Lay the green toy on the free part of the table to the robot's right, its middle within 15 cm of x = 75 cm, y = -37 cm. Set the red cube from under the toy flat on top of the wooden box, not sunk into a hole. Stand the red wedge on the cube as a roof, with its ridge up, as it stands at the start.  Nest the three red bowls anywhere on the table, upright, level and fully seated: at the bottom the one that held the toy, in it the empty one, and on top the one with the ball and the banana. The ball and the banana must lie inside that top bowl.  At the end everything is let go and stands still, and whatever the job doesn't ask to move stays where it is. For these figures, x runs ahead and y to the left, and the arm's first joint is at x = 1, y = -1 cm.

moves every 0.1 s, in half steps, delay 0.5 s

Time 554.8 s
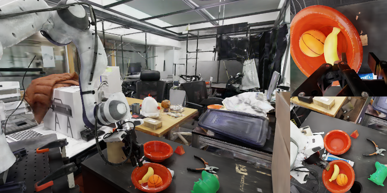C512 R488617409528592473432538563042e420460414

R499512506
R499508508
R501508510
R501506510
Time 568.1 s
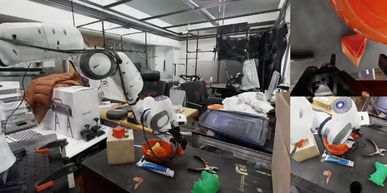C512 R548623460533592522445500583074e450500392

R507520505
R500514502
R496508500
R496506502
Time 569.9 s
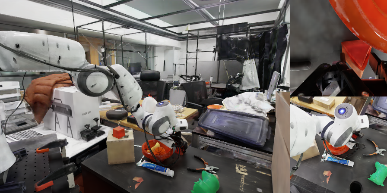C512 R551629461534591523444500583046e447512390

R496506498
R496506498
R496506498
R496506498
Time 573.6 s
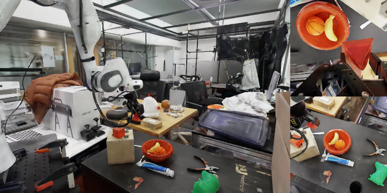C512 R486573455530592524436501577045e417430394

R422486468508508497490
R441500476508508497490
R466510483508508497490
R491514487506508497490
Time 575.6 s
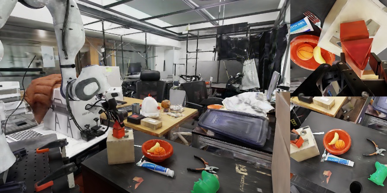C512 R463581449530592523435503576045e408431400

R500488496
R502490496
R502494498
hold
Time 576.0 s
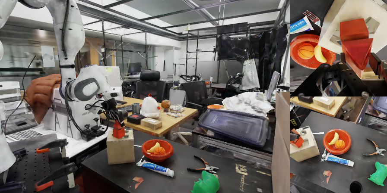C512 R463581449532591525438501578045e408431400

hold
hold
hold
hold
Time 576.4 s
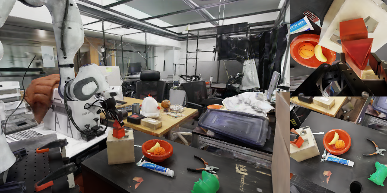C512 R463579448532591526438500578045e408430399

hold
hold
hold
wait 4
R505506506500502500490
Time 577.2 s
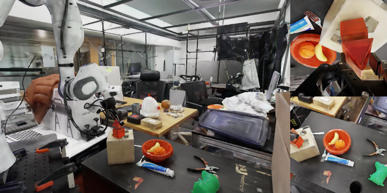C512 R463579448532591525438500578045e408429399

R509510507500504500490
R511512507500506500490
R509516505500506500490
R504520502
R502516502500504500531
R502512502502504498531
R502508504502504498531
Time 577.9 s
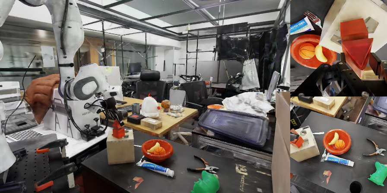C512 R463579448532592525438500579045e408430399

R503506506502504498523
R503504506502504498513
R503504506
R504504504
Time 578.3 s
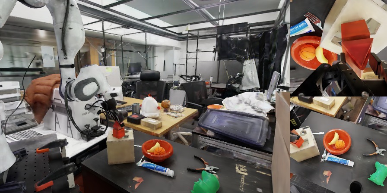C512 R463581447531592524439500579053e408430400

R504504502
R504502502
hold
hold
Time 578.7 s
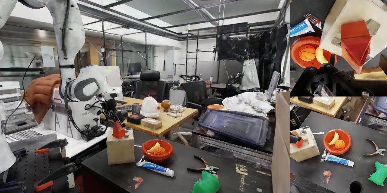C512 R463581448531592524439500579076e408431401

hold
hold
hold
R487474487
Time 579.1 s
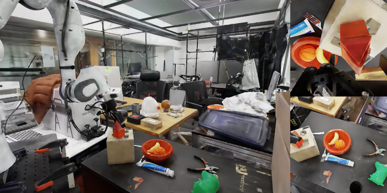C512 R464582448532592524440500580076e408432401

R475452476
R462412468
R450378461
R448372465
R446380469499494508500
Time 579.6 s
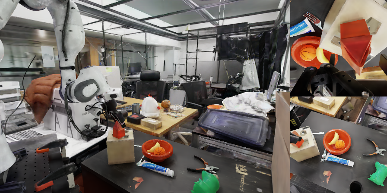C512 R464581448533591524441501580076e406430401

R453420477499494510500
R463456478499494510500
R475482476497494508500
R484496478495494507500
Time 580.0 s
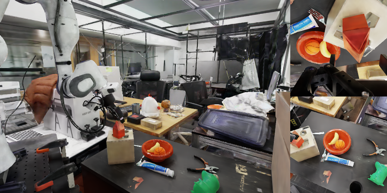C512 R462568446537590524442502581076e399423394

R488500481494496505500
R487500487496496504500
R487496491498496504500
R491494495
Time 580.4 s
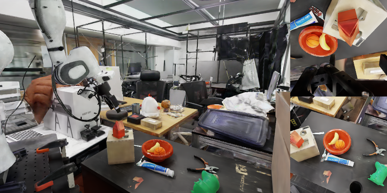C512 R459560445535590526442499581076e393416386

R496494496
R498496498
hold
R504502498
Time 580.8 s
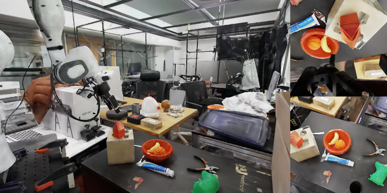C512 R458560443534591524441501581076e393416385

R506502499
R506502499
R504502502
R502502504
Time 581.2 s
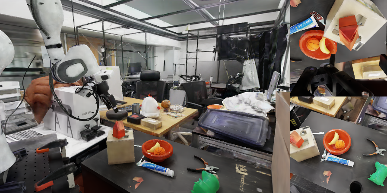C512 R456559443532591525440499580076e393415383

R500502504
R500502504
R500502504
R502502504
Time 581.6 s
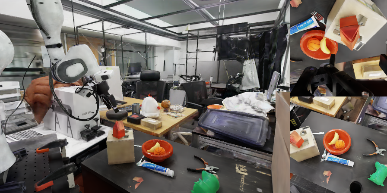C512 R457559442532591525440500580076e393415383

R502502504
R502502504
R502502502
hold
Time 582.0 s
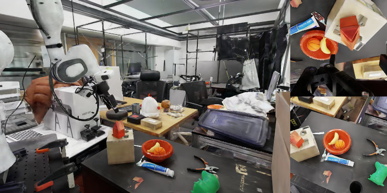C512 R457559443532591525440499580076e393415383

hold
hold
hold
hold
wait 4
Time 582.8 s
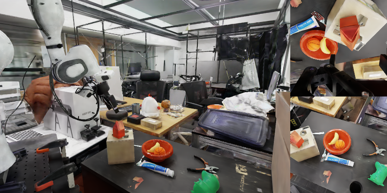C512 R457560443532591524440500580076e393415383

done
